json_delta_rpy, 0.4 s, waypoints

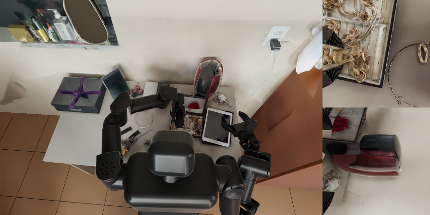R 370 -329 226, 92 27 -27, 29 -96 1, 94. L 416 -52 31, 0 0 -100, 0 100 0, 27. Camera -119 14 1174, 48 3 -88, 3 -100 -2

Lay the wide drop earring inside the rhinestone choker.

{"left": {"position": {"x": -2.5, "y": 0.0, "z": 41.3}, "rotation": {"roll": 0.0, "pitch": 0.0, "yaw": -0.1}, "grip": 0.22}}
